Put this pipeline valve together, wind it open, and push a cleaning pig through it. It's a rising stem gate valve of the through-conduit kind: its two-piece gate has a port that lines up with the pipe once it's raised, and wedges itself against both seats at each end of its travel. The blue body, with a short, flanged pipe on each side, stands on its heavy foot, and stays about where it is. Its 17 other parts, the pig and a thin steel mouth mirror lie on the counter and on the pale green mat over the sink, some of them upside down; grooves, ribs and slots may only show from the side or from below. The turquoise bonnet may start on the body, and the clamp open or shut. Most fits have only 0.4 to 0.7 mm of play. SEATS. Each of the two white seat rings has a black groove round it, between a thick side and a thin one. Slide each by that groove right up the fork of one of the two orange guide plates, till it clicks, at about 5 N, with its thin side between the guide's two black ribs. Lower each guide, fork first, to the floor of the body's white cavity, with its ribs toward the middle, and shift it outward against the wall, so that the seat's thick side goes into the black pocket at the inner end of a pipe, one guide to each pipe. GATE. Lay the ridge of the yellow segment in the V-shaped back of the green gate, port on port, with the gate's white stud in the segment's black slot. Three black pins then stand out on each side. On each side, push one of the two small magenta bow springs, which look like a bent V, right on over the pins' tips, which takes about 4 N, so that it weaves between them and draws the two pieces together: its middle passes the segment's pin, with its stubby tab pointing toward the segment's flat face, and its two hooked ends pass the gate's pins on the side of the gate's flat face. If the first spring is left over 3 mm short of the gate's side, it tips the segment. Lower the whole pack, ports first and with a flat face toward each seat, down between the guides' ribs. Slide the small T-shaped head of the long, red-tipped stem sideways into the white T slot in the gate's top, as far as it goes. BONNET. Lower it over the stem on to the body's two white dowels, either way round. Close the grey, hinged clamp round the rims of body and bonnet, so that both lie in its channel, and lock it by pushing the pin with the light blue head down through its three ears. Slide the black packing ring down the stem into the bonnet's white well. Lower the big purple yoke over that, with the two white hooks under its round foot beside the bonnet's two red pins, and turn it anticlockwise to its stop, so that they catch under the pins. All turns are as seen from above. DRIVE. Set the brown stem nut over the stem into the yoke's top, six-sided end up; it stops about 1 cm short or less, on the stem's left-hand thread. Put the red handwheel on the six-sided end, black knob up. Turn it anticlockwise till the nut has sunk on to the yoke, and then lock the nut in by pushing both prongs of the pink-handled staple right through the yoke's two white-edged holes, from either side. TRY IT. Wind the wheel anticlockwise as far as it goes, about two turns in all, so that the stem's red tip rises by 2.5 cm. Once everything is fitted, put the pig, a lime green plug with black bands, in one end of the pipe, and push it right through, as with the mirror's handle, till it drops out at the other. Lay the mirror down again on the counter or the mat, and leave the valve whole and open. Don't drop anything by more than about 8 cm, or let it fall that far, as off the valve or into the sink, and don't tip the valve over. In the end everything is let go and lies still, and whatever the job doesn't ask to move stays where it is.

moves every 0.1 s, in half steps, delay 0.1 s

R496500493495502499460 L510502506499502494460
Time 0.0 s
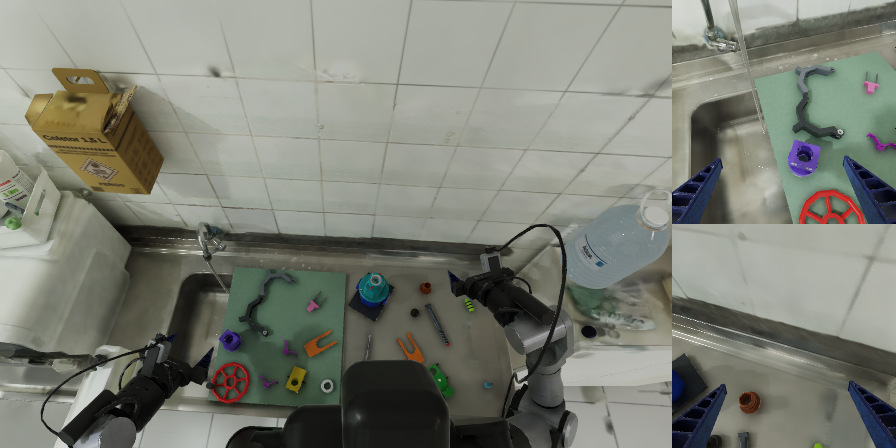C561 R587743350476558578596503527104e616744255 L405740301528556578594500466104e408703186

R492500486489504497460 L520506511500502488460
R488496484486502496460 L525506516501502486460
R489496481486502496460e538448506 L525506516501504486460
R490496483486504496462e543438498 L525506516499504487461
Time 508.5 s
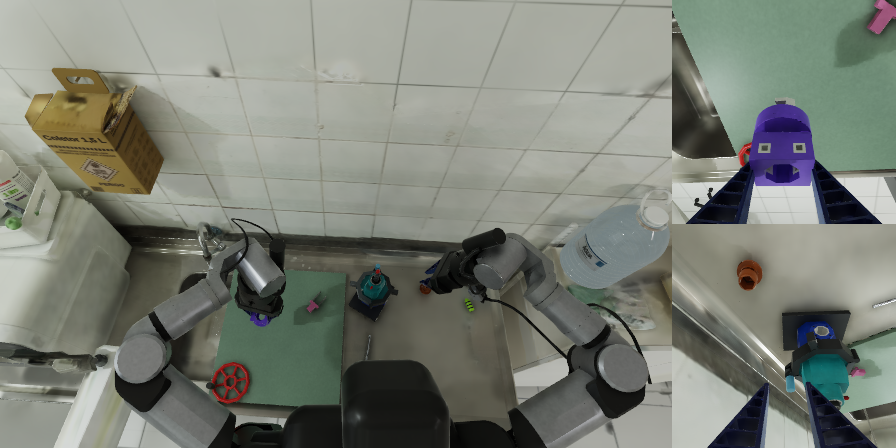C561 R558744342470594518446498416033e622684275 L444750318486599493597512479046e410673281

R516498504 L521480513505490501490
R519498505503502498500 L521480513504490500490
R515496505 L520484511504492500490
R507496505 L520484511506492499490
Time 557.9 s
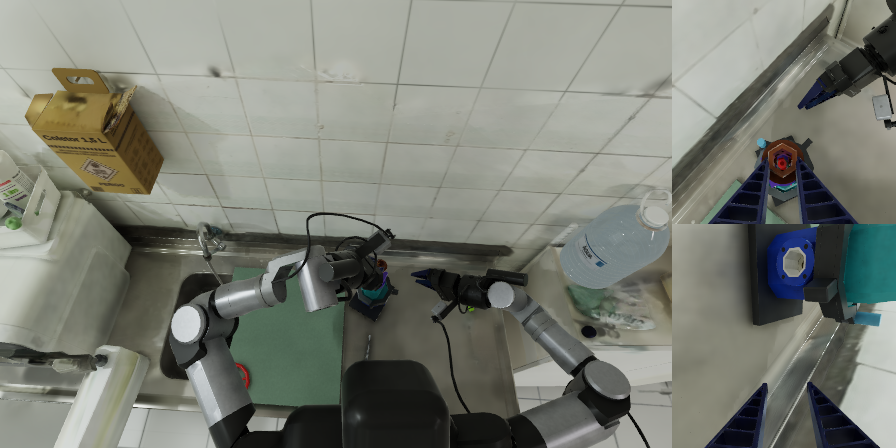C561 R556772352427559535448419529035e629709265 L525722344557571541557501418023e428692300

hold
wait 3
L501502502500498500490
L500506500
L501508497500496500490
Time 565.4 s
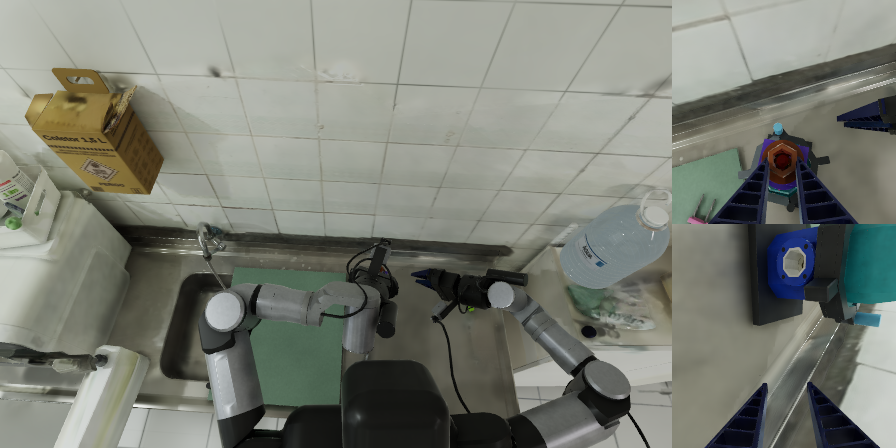C561 R556772352427559535448419529035e629709265 L525734344525571566594501465024e444686303

L501500497500500500505
hold
hold
hold
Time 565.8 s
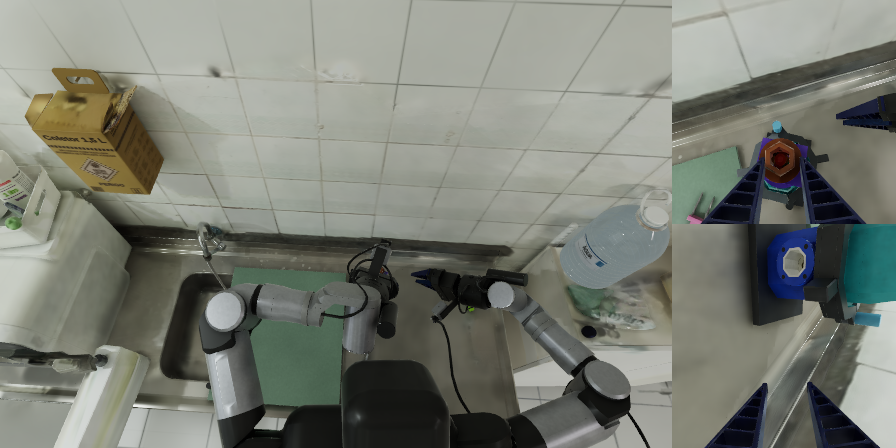C561 R556772352427559535448419529035e629709265 L525734344525571566593501464031e444686303

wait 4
L496490493
L492480486
L492476482
L492480482498500501500
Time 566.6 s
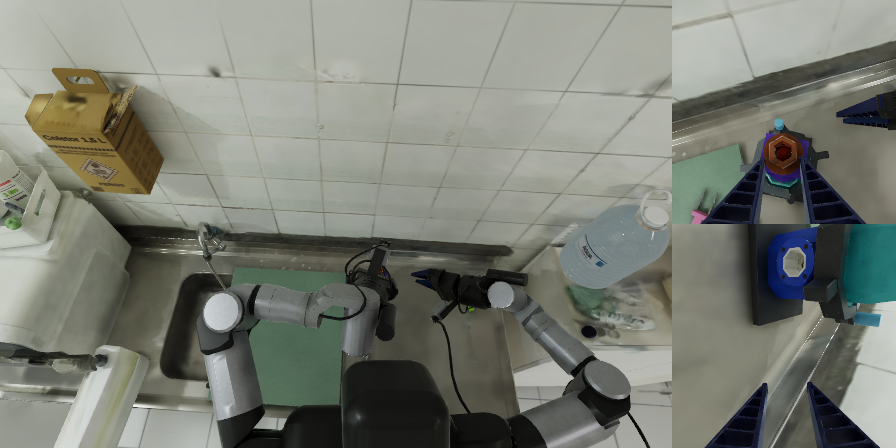C561 R556772352427559535448419529035e629709265 L523731342524571566594501465031e444684303

L491482480
L493484488
L486496492499500505516e496480493
L477508492494498510516e496478493
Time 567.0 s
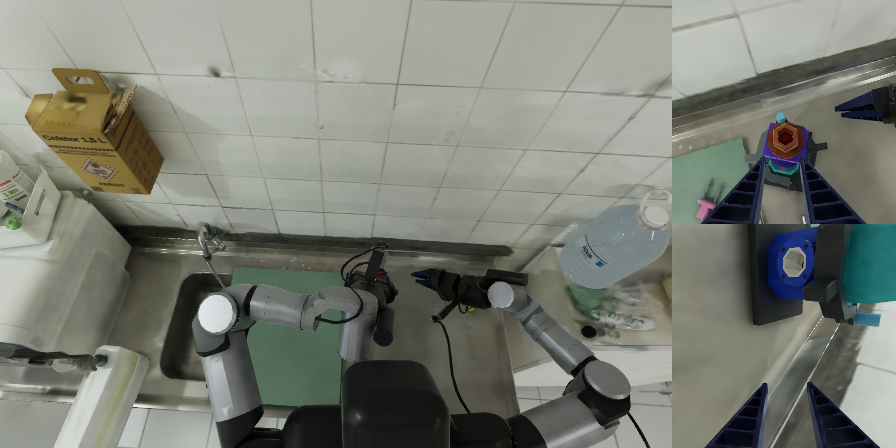C561 R556772352427559535448419529035e629709265 L521729339523572565594502465037e442682302

L474510494494498510509
L473510497493496508500
L472510495493496508500
L472510495493498508500
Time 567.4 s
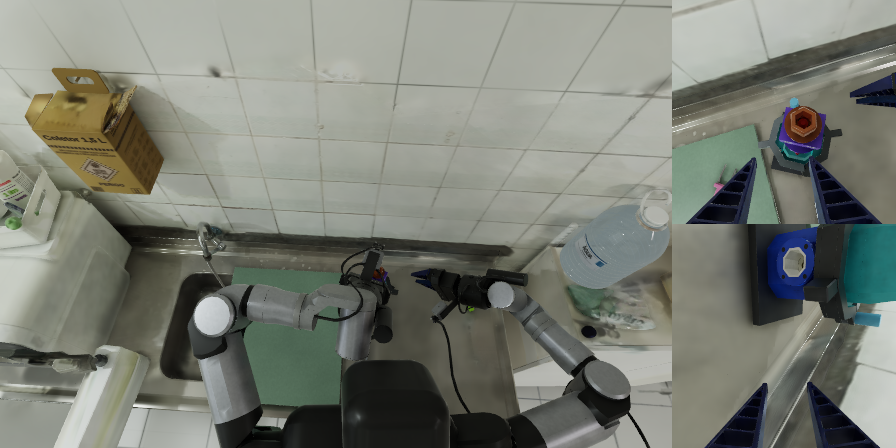C561 R556772352427559535448419529035e629709265 L516731337516577562594507467046e441679301

L477508497495498507500
L479508496494498506500e492480491
L475510493492498507500e490478490
L473508497495498507500
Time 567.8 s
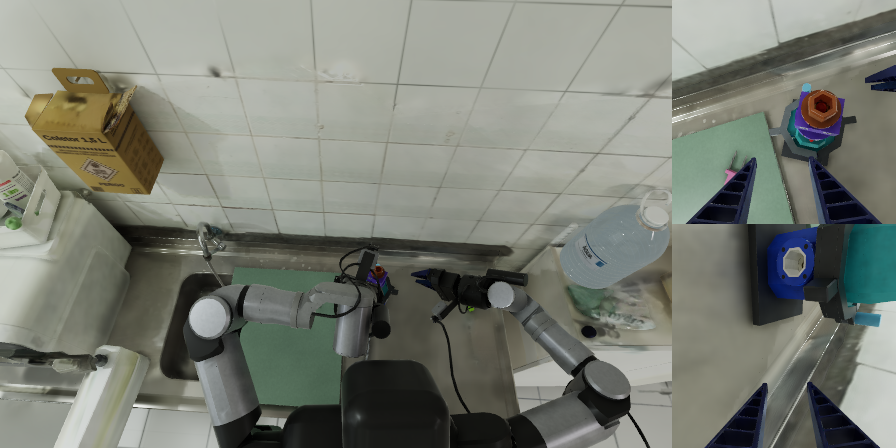C561 R556772352427559535448419529035e629709265 L511733336512580559594510468046e440677300

L474512494493498508500
L473514493493498508500
L473514493492498507500
L473514493492498507500
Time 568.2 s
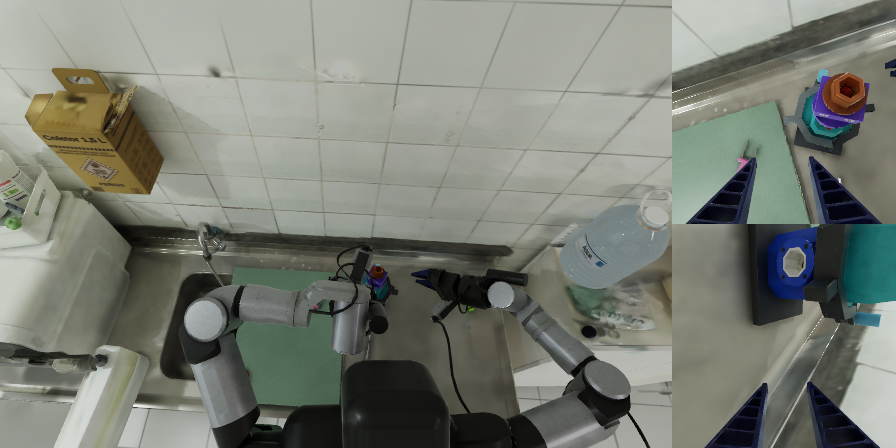C561 R556772352427559535448419529035e629709265 L505735335507583555594514468046e438676299

L476512495494498506500e491488492
L477512492494498506500e491486492
L475510493494500506500
L474512492492500507500
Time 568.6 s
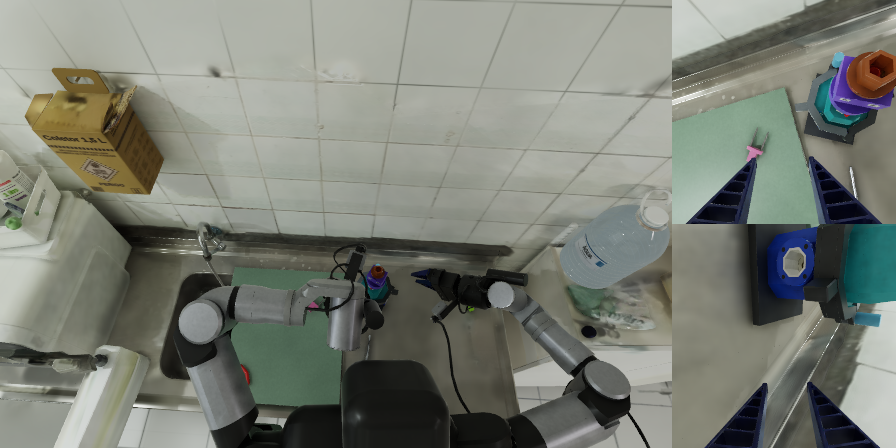C561 R556772352427559535448419529035e629709265 L501737334503586552593516468046e436675298

L472514491492498507500
L472514491492498507500
L472514491491498505500
L473514490491498505500
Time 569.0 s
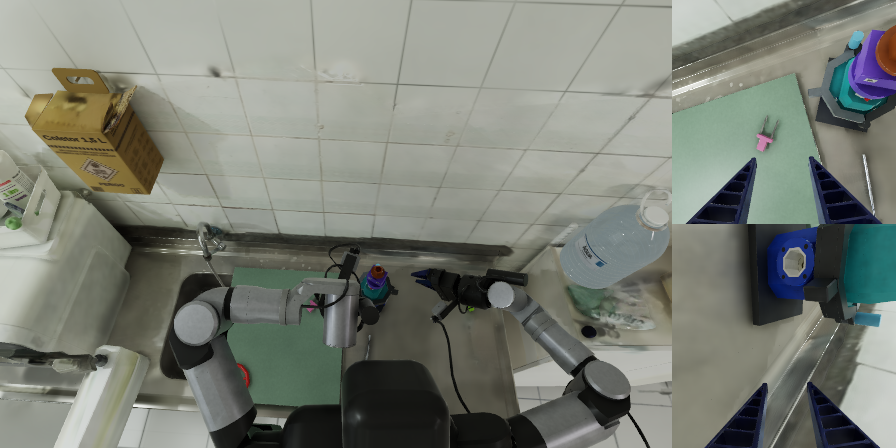C561 R556772352427559535448419529035e629709265 L495739332498588547593519469046e434675297

L480512493494498506500e492490493
L480512493494500506500e491488492
L475510493495500503500
L473512490493498504500
